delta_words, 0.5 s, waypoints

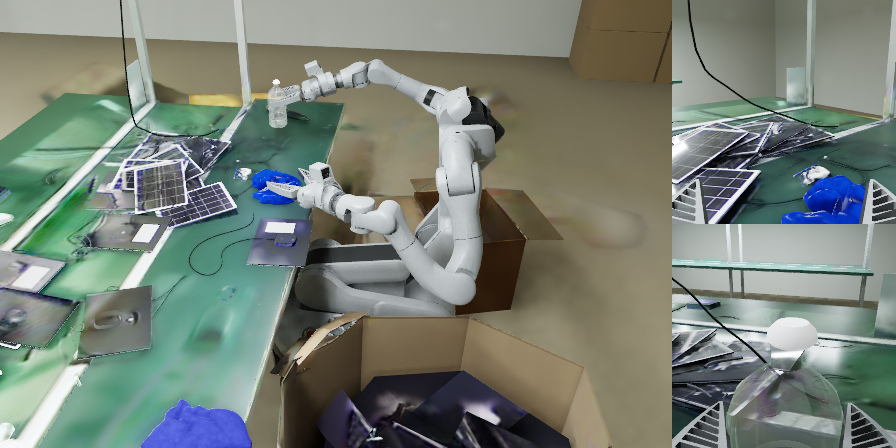R -234 877 2119, -96 26 -9, -10 -1 99, 79. L -152 888 1539, -66 11 74, 75 0 67, 107. Camera 1037, 0 56 83, 100 0 0

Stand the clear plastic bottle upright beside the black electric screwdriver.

R right 10 down 46 away 75 cw 4 close 12 L right 0 tipaway 0 open 1
